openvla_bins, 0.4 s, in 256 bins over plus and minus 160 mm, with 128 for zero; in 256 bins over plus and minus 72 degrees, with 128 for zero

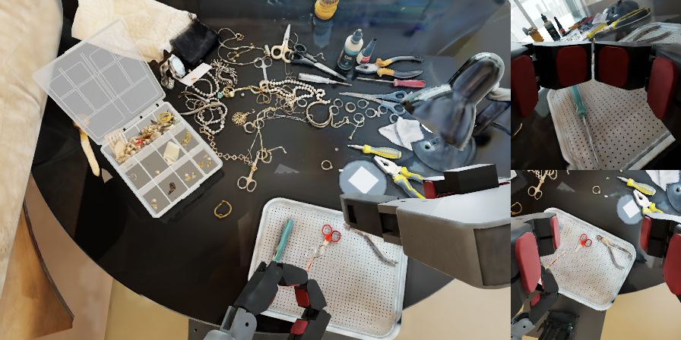R 203 42 524, -9 0 100, 98 -17 9, 106. L 95 184 646, 53 -67 51, 65 71 26, 1. Camera 753, 3 -30 -95

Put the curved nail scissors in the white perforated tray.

128 128 128 128 128 128 255 126 129 139 126 126 129 0
